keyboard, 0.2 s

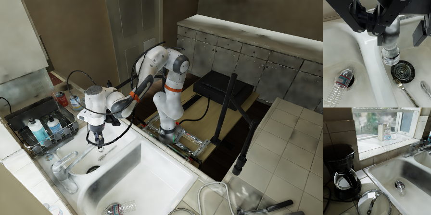R -345 825 647, -14 99 -9, -50 0 87, 50. Camera 1001, 0 66 75, 100 0 0

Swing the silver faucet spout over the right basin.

> a17 w24 q4 x1
